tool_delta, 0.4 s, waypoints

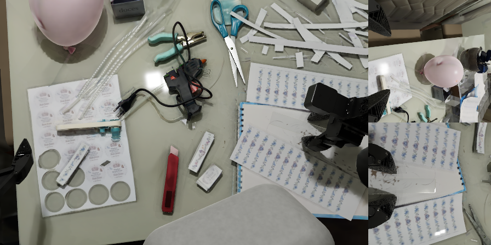R 278 1088 232, -32 94 12, 33 -1 94, 43. L -341 909 184, 9 60 80, 99 0 -11, 92. Camera 1111, 0 98 22, 100 0 0

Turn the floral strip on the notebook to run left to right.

R509497477500500500502
